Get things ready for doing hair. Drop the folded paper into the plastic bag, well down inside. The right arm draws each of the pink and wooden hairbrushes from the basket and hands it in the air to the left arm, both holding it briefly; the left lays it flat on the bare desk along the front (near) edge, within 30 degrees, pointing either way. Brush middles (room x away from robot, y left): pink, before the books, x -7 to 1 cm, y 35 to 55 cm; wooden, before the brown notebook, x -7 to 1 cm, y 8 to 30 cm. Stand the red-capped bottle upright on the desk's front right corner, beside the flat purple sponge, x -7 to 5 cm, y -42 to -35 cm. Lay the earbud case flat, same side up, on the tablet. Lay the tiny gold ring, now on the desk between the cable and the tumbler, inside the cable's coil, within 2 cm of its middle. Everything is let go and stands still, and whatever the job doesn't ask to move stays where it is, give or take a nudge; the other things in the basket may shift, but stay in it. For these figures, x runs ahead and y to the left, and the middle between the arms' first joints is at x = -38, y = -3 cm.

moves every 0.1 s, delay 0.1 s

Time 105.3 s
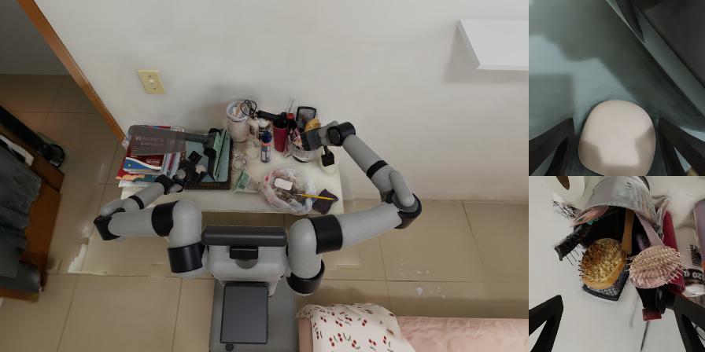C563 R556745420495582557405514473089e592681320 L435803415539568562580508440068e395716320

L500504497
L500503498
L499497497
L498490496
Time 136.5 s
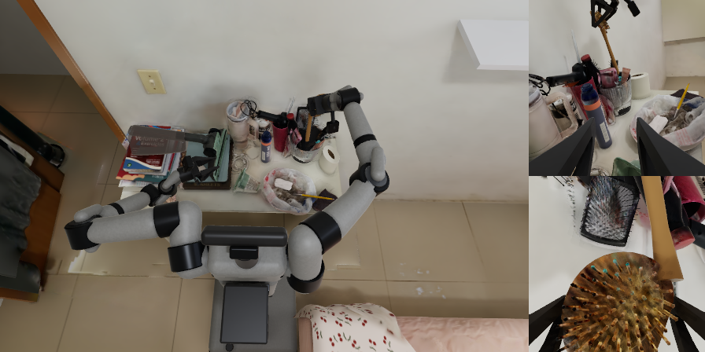C563 R557730447475578557406494467079e576683340 L463743389592500540539520410033e389696307

R484489477495510502490e514492484
R488498477495511502490
R485500473494514503490
R484495479497510503490
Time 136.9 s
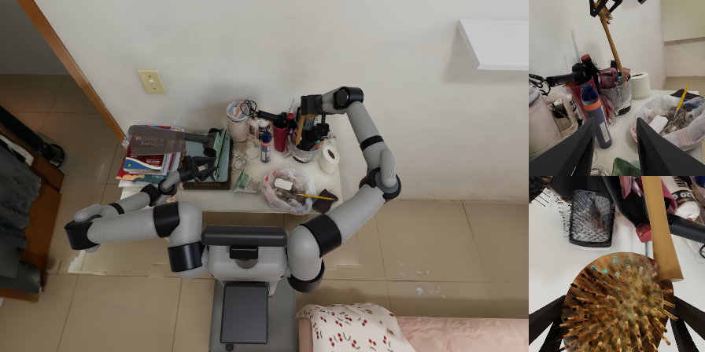C563 R549724437481582555402486487079e581678333 L463743389592500540539520410033e389696307

R484491481498510503490
R483495476496514503490
R484498478496510502490
R482496480497510503490
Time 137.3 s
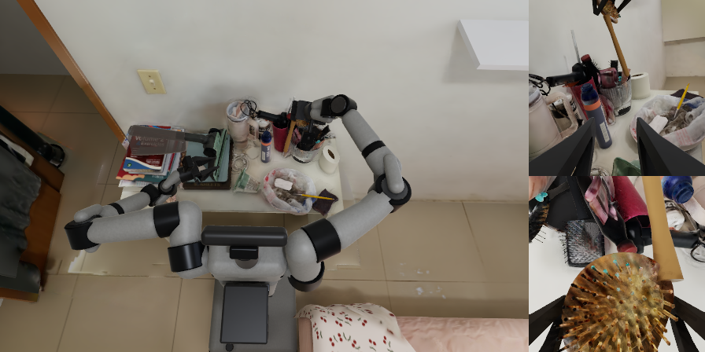C563 R541724428486584552402480505079e583673326 L463743389592500540539520410033e389696307

R481497478496515504490
R483499479496510502490
R482498481496510503490
R480500478495515504490
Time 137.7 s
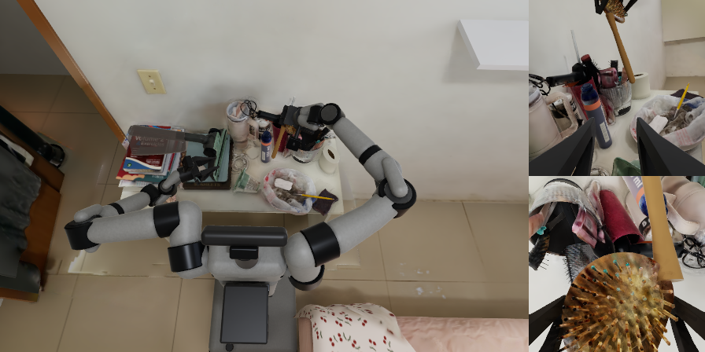C563 R533724420490587549405476522079e584670322 L463743389592500540539520410033e389696307

R483500482496509502490
R481500483496509503490
R479502481495515504490
R479503481496508503490
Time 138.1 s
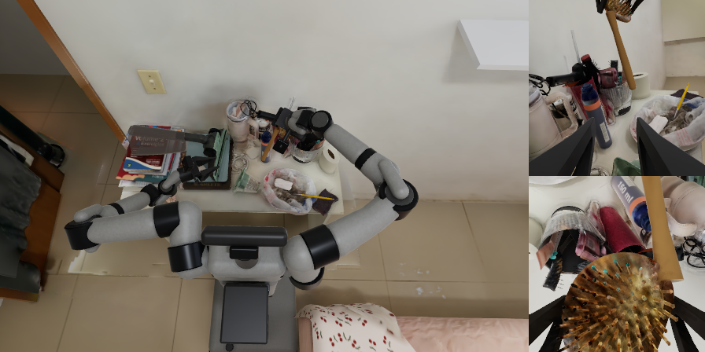C563 R527725414494589544413473542079e584668321 L463743389592500540539520410033e389696307

R478502483496509503490
R477504482495515504490
R479504484496508502490
R475504484496507503490
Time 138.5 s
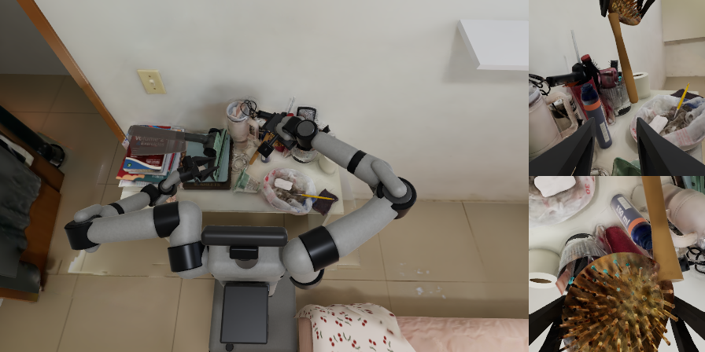C563 R519727407497592539423472558079e582667321 L463743389592500540539520410033e389696307

R476506482494515505490
R469508476493516505490
R464508475493514505490
R469507479494514504490
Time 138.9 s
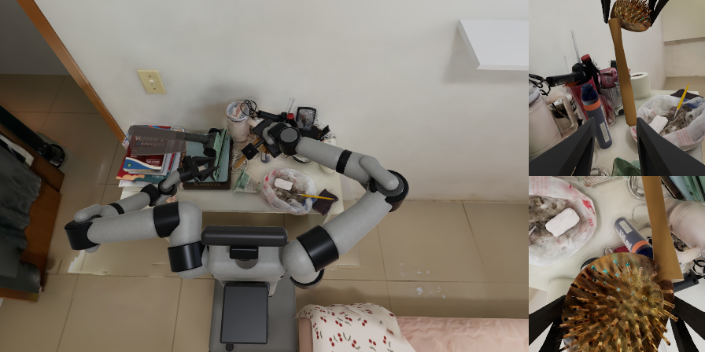C563 R509730400497595532440473576079e578666326 L463743389592500540539520410033e389696307

R475507482495512503490
R478505485496508503490
R486502491497504502490
R489502493498504502490
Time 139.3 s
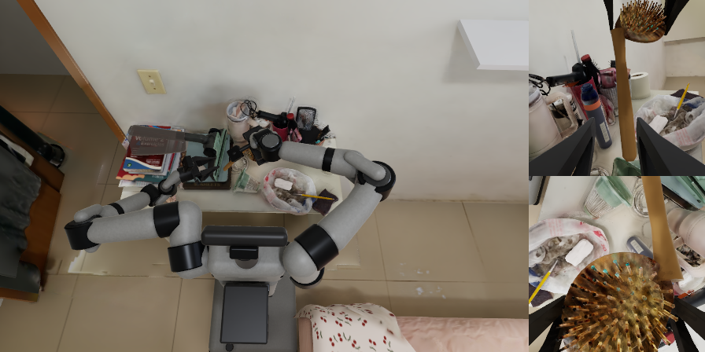C563 R501733394498597525455477586079e573667332 L463743389592500540539520410033e389696307

R489502493498505502490
R488503492498504502490
R488502493499503502490
R491501495499502501490
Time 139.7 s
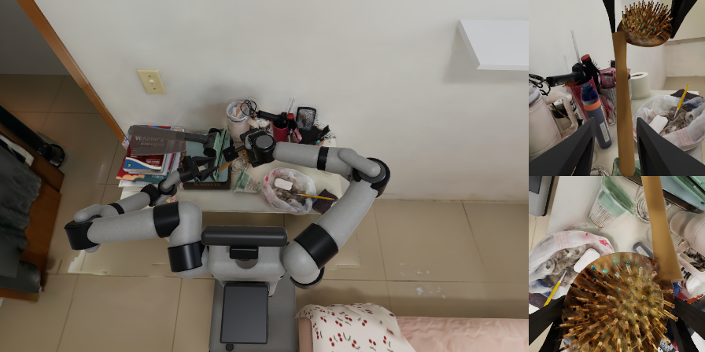C563 R498734392498597522462479590079e570668335 L463743389592500540539520410033e389696307

R492501495499501501490
R493500496499502501490
R493501496499502501490
R492501496500502501490
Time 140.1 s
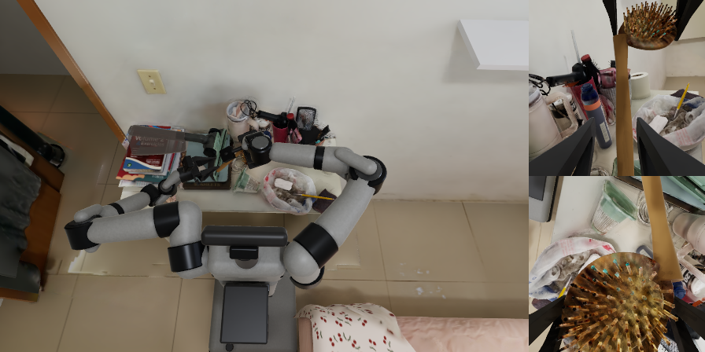C563 R495734390498598521466480592079e569669337 L463743389592500540539520410033e389696307

R494501498
R496500498
R497499499
R497499499
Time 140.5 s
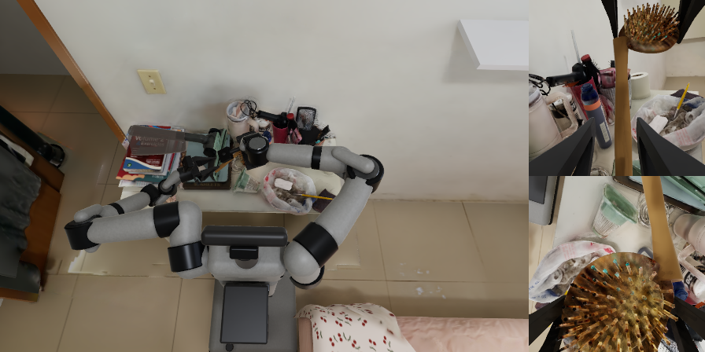C563 R494735390498598521468480592079e568669338 L463743389592500540539520410033e389696307

R498499499
R498499499
R498499499
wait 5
L505499501500500500509
L510498502500500500509
L512498502500500500506
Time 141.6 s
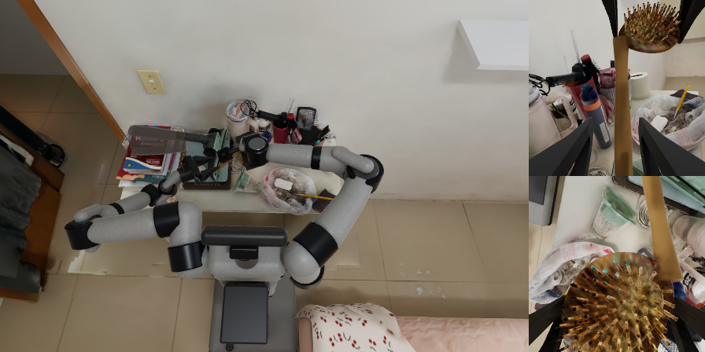C563 R494734389497598521467479592079e568669338 L464744389592500540539520410038e389697308

L513496501
L509497501
L508498501
L508498502
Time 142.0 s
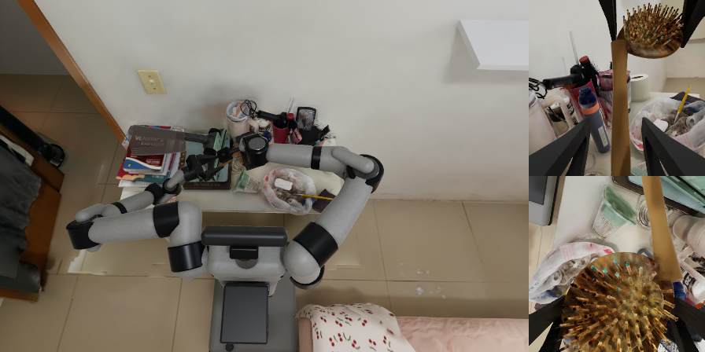C563 R494734389497598521467479592079e568669338 L467743390592500540540519410041e389698308

L510498502500500500500
L509497502
L508497501
L507498502
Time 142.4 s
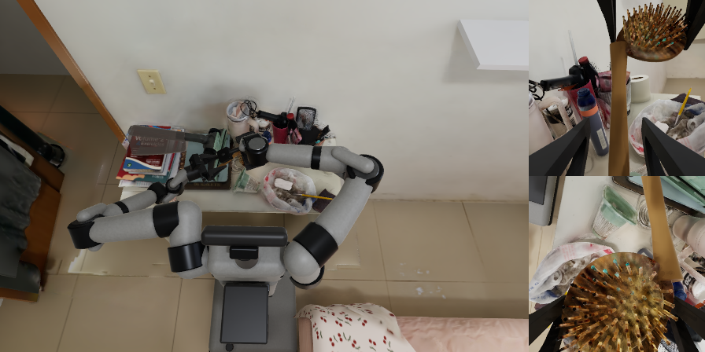C563 R494734389497598521467479592079e568669338 L470743390591500541540519410041e389699309

L506498501
L506498501
L506497502
L507497503
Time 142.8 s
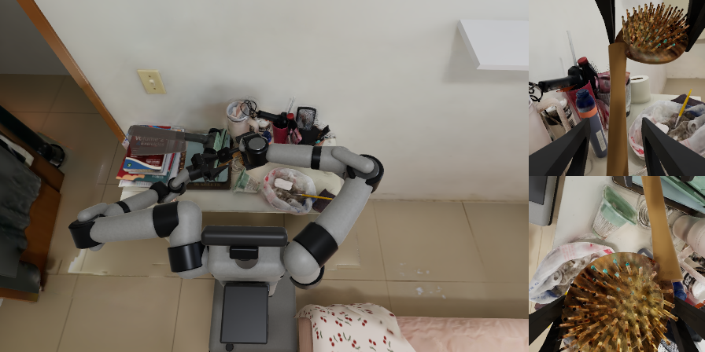C563 R494734389497598521467479592079e568669338 L471743391591500541540518410041e389700309

L507498502
L507498502
L506498502
L506497502
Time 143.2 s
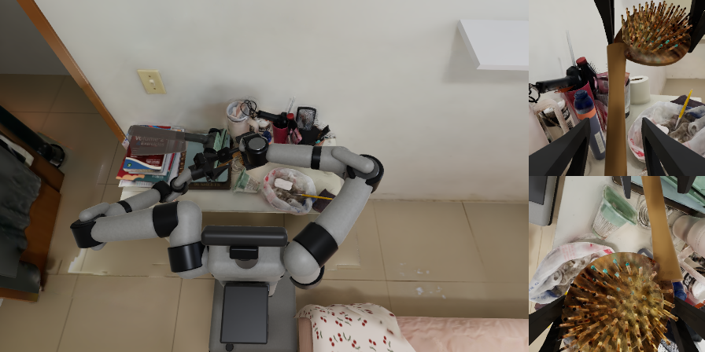C563 R494734389497598521467479592079e568669338 L473743392591500541540518410041e390701310

L507497502
L507497502
L504497502
L502497502
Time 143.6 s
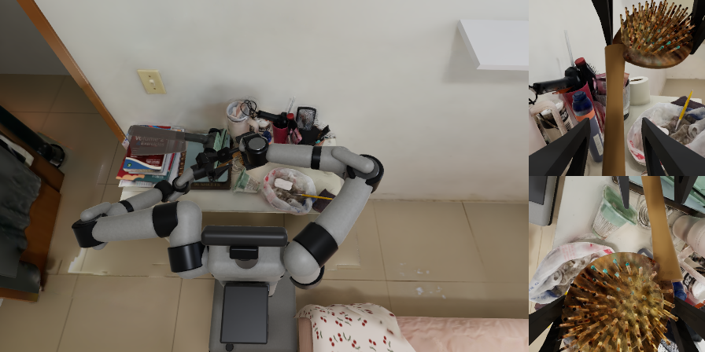C563 R494734389497598521467479592079e568669338 L475743392591500540540518410041e390702310

L501497501501500501460
L501497501501500501460
L501497501501500500474
L502497501501500500484
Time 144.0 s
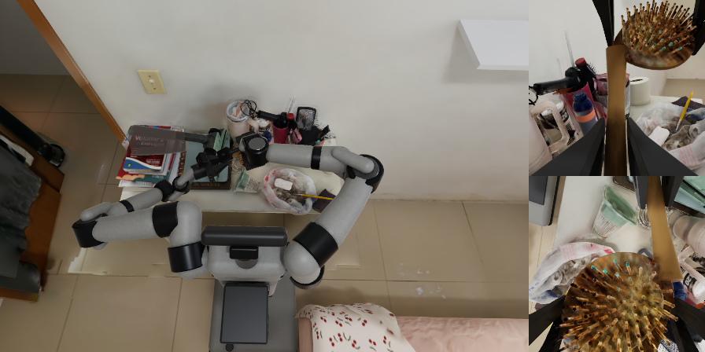C563 R494735389497598521467480592079e568669338 L475743392591500541540518410018e390702311

L501497501501500500484
L501498500501500500484
L501498500
L501498500
L501498500
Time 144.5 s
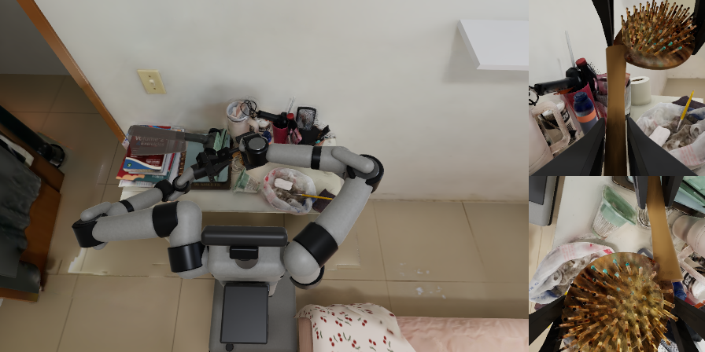C563 R494734390497598521467479592079e568669338 L475743392591500541540519410017e390702311

L501498500
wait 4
R500500500499500500514
R500500500499500500512
R500500500500500501511
L498504501
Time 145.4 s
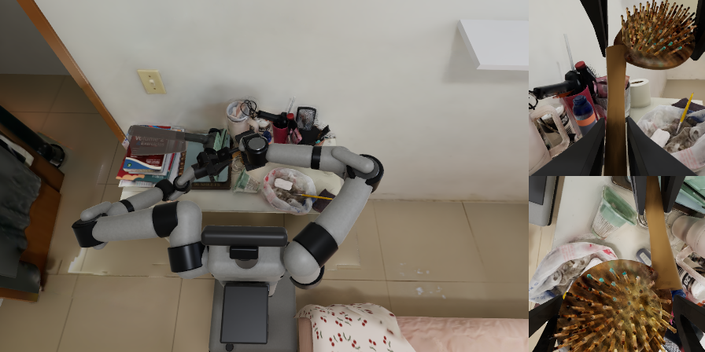C563 R493734390497598521467479592088e568669338 L476742392592499540540519410017e390702311

L497504501
L498503500
L498503500
R501487497 L498503500
R502473495 L499502499
R511470504502505505500
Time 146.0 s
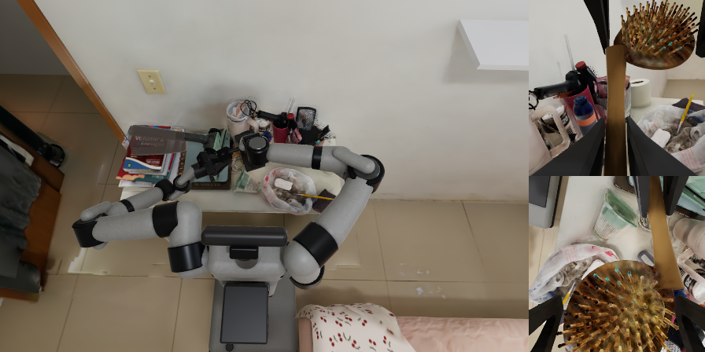C563 R493732388496598520467480592090e569669337 L476742392591499540540519410017e390702311

R519475512503509510500
R528494519503512514500
R529507521503513515500
R529514521501512515500
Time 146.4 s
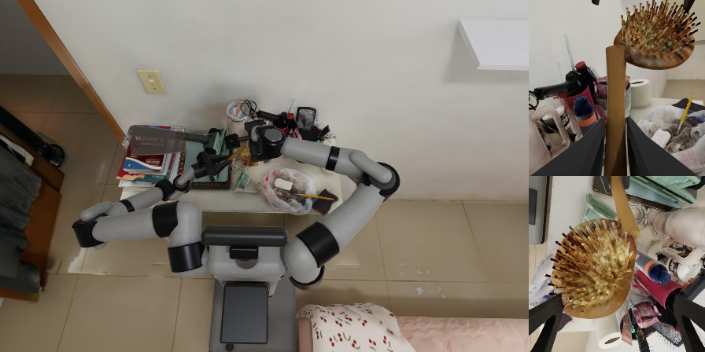C563 R500723393483595526482471594090e577670331 L476742392591499540540519410017e390702311

R527513521501511515500
R530512524503513515500
R530513523502513515500
R528513521502512515500e517511483
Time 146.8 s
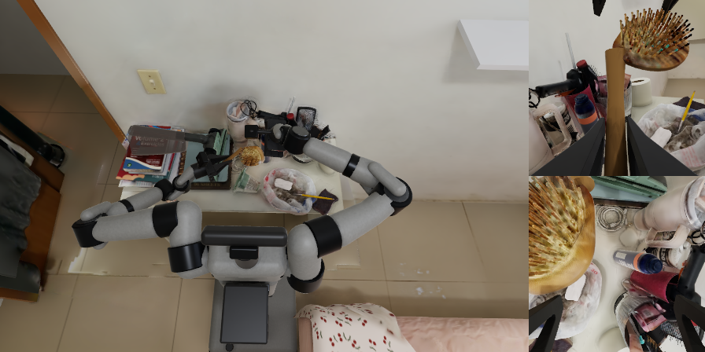C563 R510727402467588534504465594090e587679326 L475742393591500541540519410017e390702311

R528512522502512515500e514508483
R531510524503513514500
R532511525502513514500
R530512523502513515500
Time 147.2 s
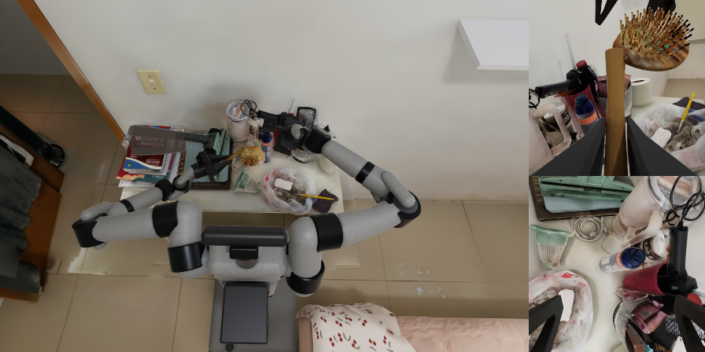C563 R519730410455578544526464590090e593683320 L476742393591500541540519410017e390702311

R531512524502513515500
R530513523502513514500
R531512524502513514500
R530511523503512515500
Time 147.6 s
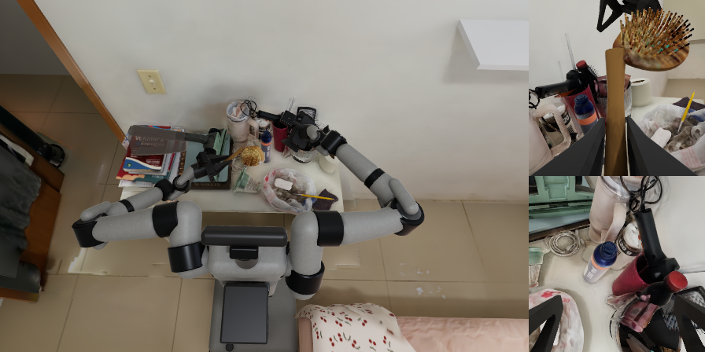C563 R529733420447564555548469582090e596688317 L476742393591500541540519410017e390702311

R530511523503512515500
R528515524502512514464
R524515523502511512464
R516511516501508509479
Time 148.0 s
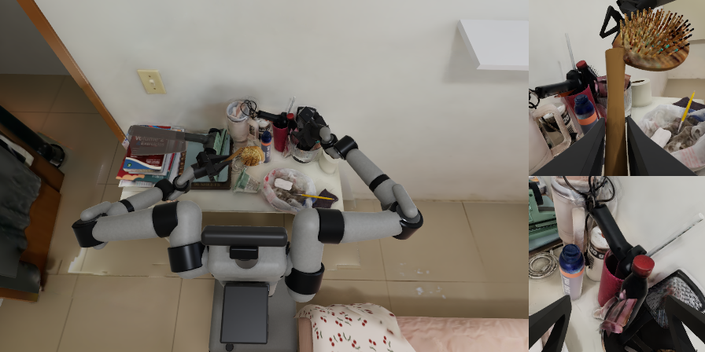C563 R540737429445550567566477571066e597693316 L476742393591500541540519410017e390702311

R503511512500504506500
R499510514501503503500
R498511513
R498510510500501501500
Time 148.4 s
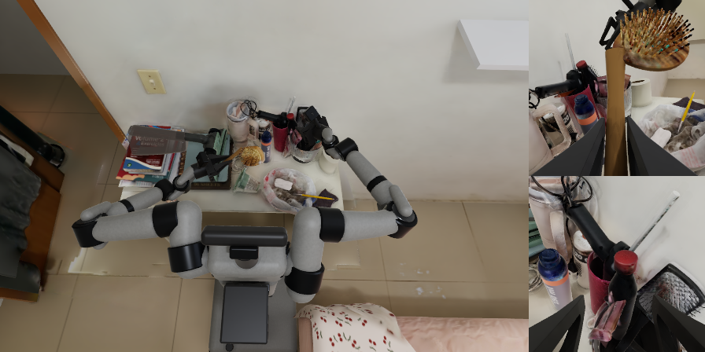C563 R542741434446545571572482567054e597699319 L476742393591500541540519410017e390702311

R499507509500501501500
R500506507501501501500
R500506506
R501506505
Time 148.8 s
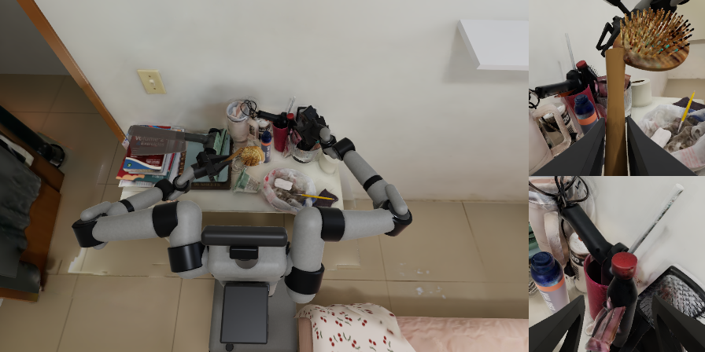C563 R541744437445544571573483566054e596702321 L476742393591500541540519410017e390702311

R500505505500501500500
R500505505
R501505506500502501500
R502504504
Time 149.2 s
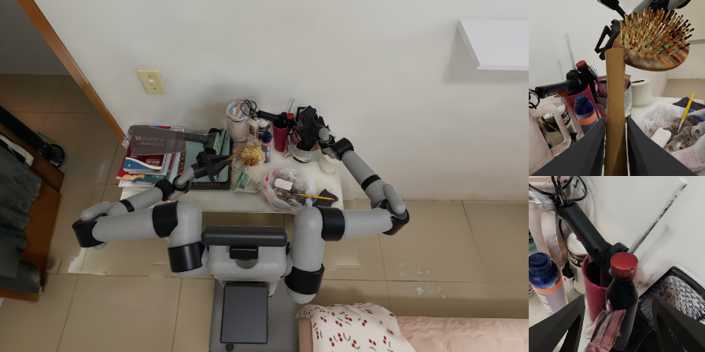C563 R541745438445543572573483566054e595704323 L476742393591500541540519410017e390702311

R502502502
R502501502
R502501502
R502501502
R502501502
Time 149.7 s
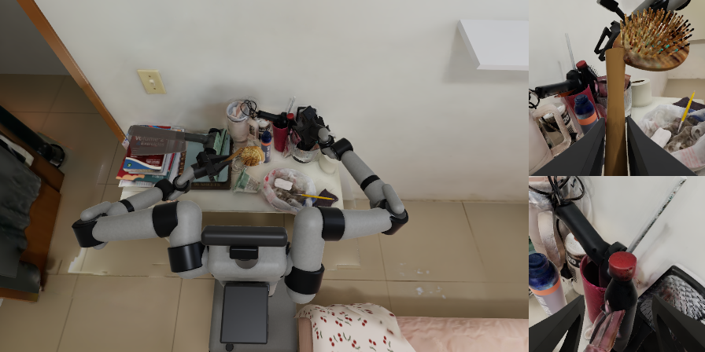C563 R541746439446543572574484565054e595705323 L476742393591500541540519410017e390702311

R502501501
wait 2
L496519499498502507490e500502501
L481565495492507522490e500506501
L454617488484512539490e501511503
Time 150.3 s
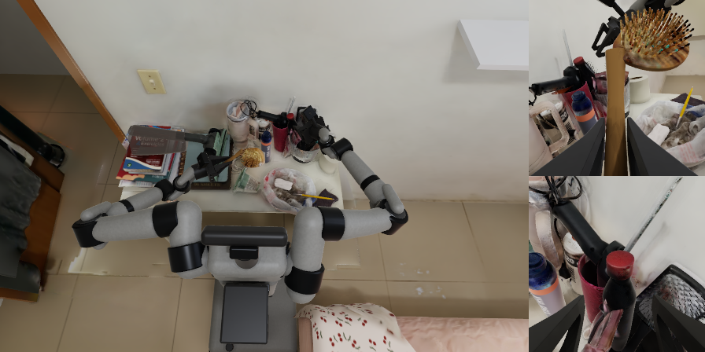C563 R541746439446543572574484565054e595705323 L475748392592507538536520409017e390703311

L424640479476511545490e501514503
L416620471474508540490e501514502
L437574477481504526490e501509501
L474528490492502510490e501504501
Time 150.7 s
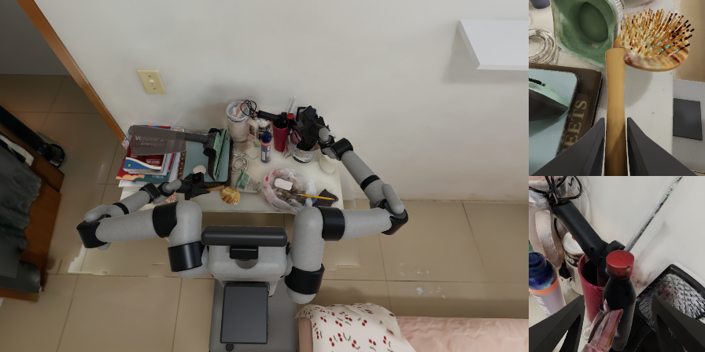C563 R541746439446543572574484565054e595705323 L449794384577562516515507401017e390707311

L498503500
L501499502
L499499502
L499499501
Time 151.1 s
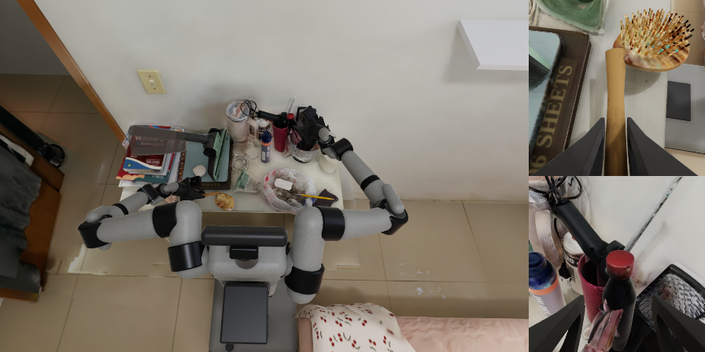C563 R541746439446543572574484565054e595705323 L442802381571569511514501401017e390708312

L499499501
L499499501
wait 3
L500505503
L500511505
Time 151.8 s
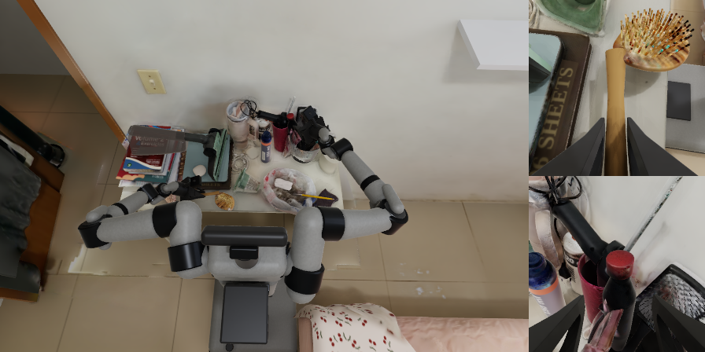C563 R541746439446543572574484565054e595705323 L442802382571569510513501401017e390709312

L500513507
L501512505
L501513503
L501514503
